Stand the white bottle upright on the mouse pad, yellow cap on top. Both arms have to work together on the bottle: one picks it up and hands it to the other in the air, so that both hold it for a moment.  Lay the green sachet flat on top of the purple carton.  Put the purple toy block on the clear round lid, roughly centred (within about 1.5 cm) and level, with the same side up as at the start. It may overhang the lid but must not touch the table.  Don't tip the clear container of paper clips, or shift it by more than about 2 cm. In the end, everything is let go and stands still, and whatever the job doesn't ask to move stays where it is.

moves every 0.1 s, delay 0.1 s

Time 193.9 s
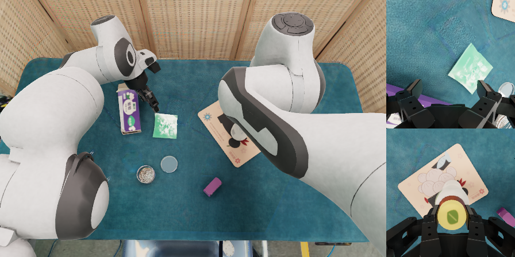C569 R543660326500600499499499400037e552549218 L461695347523593471560463429085e442585257

hold
hold
hold
hold
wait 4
R500501499500500500523 L502505496500500499460
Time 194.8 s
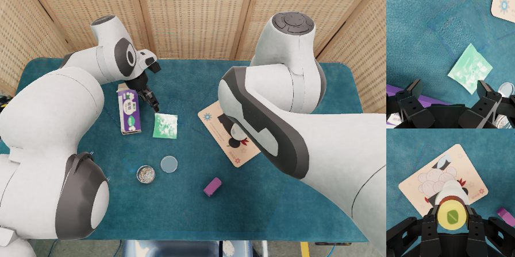C569 R543660326500600499499499400037e552548217 L461695347523593471560463429085e442585257

R500501499500500500523 L504510494500500499460
R499486497500499500523 L506514492500500499460
R497472494500499500516 L507516491500500499467
R497474494499499500508 L506513493500500499476
R491482482499495500500 L505510494500500499486
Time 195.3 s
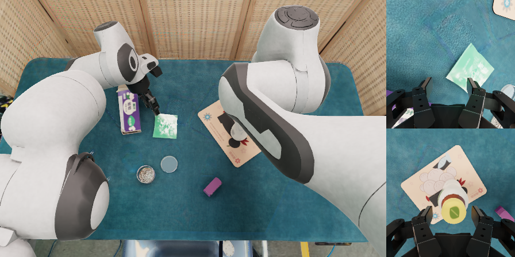C569 R543654326500600500500500400060e552547214 L463699345524593471560463429049e442585257

R485494471499491500500 L505508496500500499495
R481503461499489500500 L505508497
R478509453499487500500 L505507497
R477510450499486500500 L504506498
R478509450500486500500 L504505498
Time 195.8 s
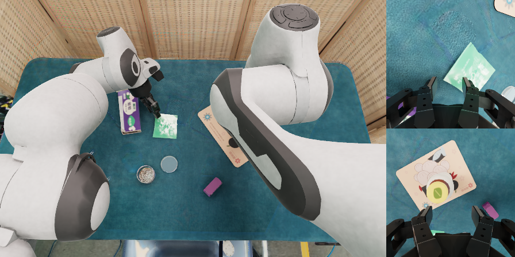C569 R536648316500600499511499401061e551544205 L464702343524593471560462429040e442585257

R479513451501486499500 L504504499
R480517453501485499500 L504504499
R481521455502485500500 L504503499
R482529459502485500500 L504503499
R484535462503485500500 L504503499
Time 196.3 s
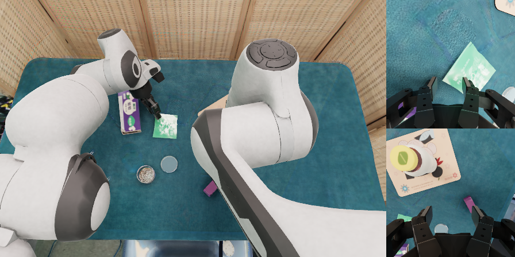C569 R527650299500600497530497405061e549542193 L464703343524593471560462430040e442585257

R485538465503485500500 L504503499
R487544470503485500500 L504503499
R489547473502485501500 L504503499
R490549477502485501500 L505503499
R490551479502486501500 L505503499
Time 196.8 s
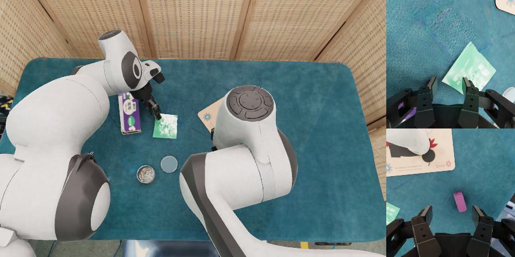C569 R522662287500600498548498412061e549541189 L464703342524593471560462430040e443585257

R489553481502486500500 L505502499
R489552483501487500500 L505502499
R491543488501490500500 L504502500
R492538491501491500500 L504502500
R493534493502492500500 L504502500
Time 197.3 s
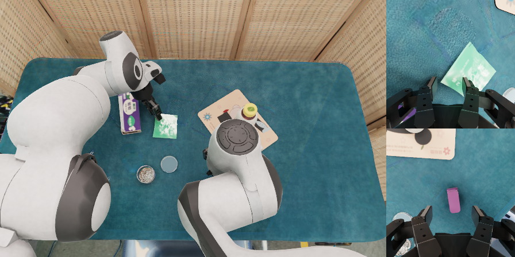C569 R519676280500600498560498420061e548542193 L465704342524593471560462429040e443585257

R494531494502492500500 L503502499
R494529494502493500500 L501502499
R495527495501493500500
R496524496501494499500 L498501500
R496522496501495499500 L498501500
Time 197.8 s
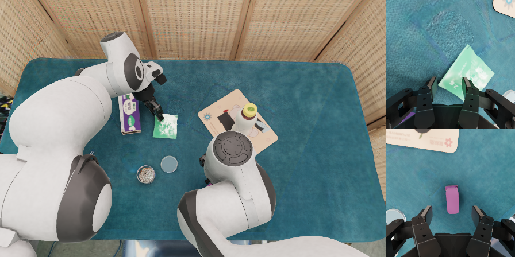C569 R517683277500600498565499424061e547542197 L466704342525592471560462430040e443585257

R496521497502495499500 L498501500
R496521496502495500500 L498501500
R496521496502495500500 L498501500
R497518497501496500500 L498501500
R497516498501497499500
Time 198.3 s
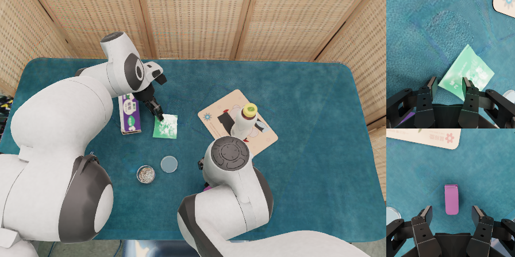C569 R517686276500600498568499427061e546543199 L466704342525592471560462430040e444585257

R497513499502497499500
R497512500502497499500
R497512500
R497512500
R497511499
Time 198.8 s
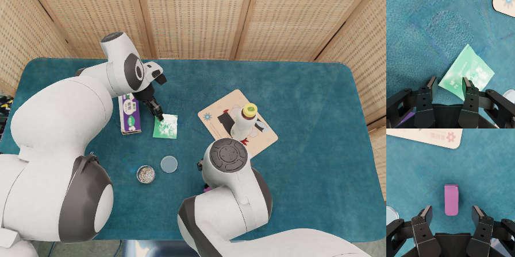C569 R516688276500600499570499429061e546543200 L466704342525592471560462429040e444585257

R498508499
R500504500
hold
R502498502
R502497502
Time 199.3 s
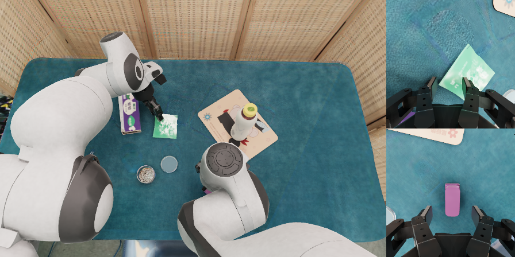C569 R515691276501600499571499429061e545544203 L466704342525592471560462429040e444585257

R501497501
R500497501
R500498500
R500498500
R500498501
R500498501
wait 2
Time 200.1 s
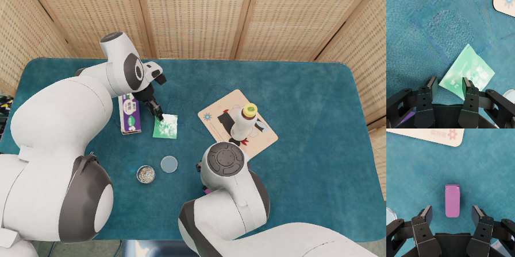C569 R516690276500600500570500429061e545544203 L466704342525592471560462429040e444585257

hold
hold
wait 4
R500503499 L500500499500500501460
R501505499499501500500 L500500499500500501460
R501509499 L501500499500500500463
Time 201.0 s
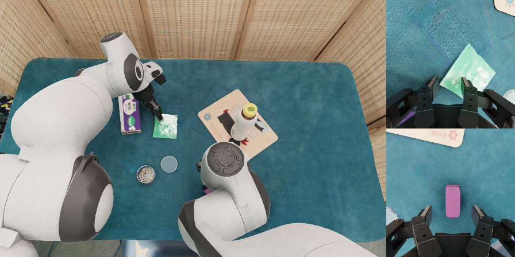C569 R516690276501600500570500429061e546544203 L466704342525593471560462429037e444585257

R501513499 L503500498499500500472
R501516499 L505498498499500500481
R500519500 L505497499499500500481
R499521501 L505497499500500500482
R499523502 L505497499
